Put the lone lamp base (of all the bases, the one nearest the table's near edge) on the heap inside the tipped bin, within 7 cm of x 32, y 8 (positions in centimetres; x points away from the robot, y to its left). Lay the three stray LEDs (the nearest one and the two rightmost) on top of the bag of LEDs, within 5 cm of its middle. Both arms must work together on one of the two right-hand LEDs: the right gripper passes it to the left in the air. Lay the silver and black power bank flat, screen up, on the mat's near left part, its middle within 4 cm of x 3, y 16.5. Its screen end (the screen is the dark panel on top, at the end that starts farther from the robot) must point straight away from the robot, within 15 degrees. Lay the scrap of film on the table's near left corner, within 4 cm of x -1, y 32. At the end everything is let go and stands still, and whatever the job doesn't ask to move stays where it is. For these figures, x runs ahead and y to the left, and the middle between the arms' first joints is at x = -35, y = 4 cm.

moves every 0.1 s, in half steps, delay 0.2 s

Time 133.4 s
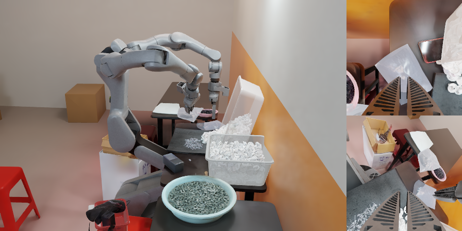C520 R525665714498580561565455561017e480572595 L569690760500600499491499400017e504558776

L525430608490488479500e433456611
L519436587488488479500e430466603
L511458553490492485500e445480572
L506480521495496492500e473492533
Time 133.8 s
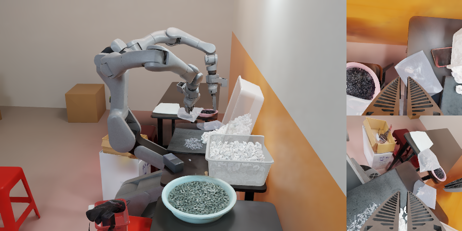C520 R525665714498580561565455561017e480572595 L572679779513599494497494400017e497552789

L503494506
hold
L501500506
L501500506
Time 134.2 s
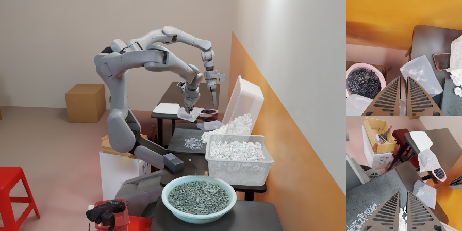C520 R525665714498580561565455561017e480572595 L573676781516598492498492400017e492551796

L500500504
L500500504
L500500504
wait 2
R497510494496496498500e502498502
R490536477487482491500e509498511
R481570448474466484500e516496520
R476596420462454482500e525496530
R481608393454444480500e530498537
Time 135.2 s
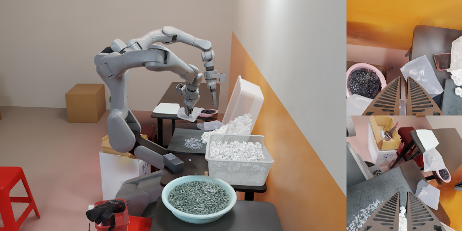C520 R523672708496585552554458573017e482571597 L573676782516598492498492400017e492551796

R493606370448440481500e530498541
R508592357446442481500e528498541
R522570363450448483500e524498538
R527546389461458488500e519500530
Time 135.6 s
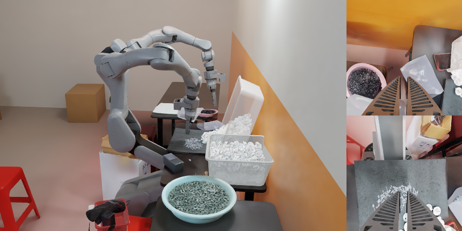C520 R523693681496599516513485598017e487571604 L573676782516598492498492400017e492551796

R519524432475474492500e512502519
R507510473490490497500e505502510
R501504494
R500504498
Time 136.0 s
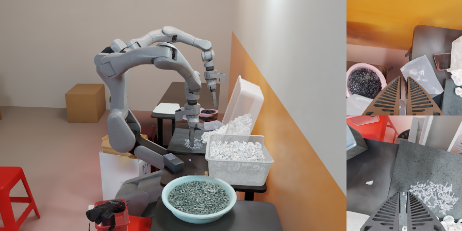C520 R527699666501600496493504600017e489570608 L573676782516598492498492400017e492551796

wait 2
R500508500500502500494
R500510500502506500494
R502510502502506500500
R500508504502506500500
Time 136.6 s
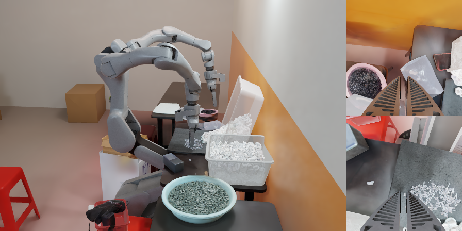C520 R527700665501600496494504600011e490571608 L573676782516598492498492400017e492551796

R498508504502508500500
R498506504500506500500
R498506502
R498508502
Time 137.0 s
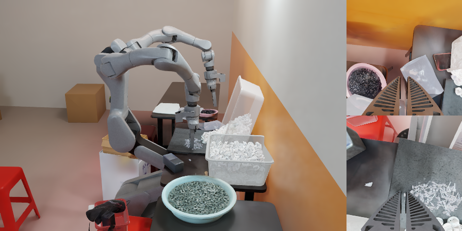C520 R527701666501600496498504600011e490572608 L573676782516598492498492400017e492551796

R500508502
R502506500
R502506500
R502506500
